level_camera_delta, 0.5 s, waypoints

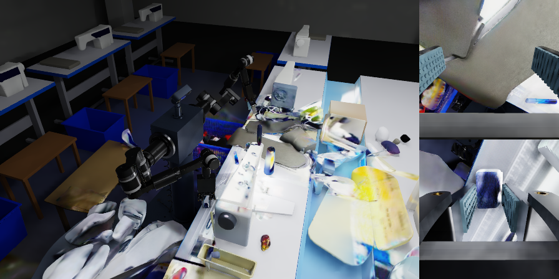R -18 1270 1224, 0 100 0, 99 0 12, 27. L 299 1083 1927, 26 95 -14, 22 -20 -96, 84. Base. Camera 1285, 0 56 83, 100 0 0

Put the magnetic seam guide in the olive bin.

R499496500500501500495 L500500500500500500500 B500500500
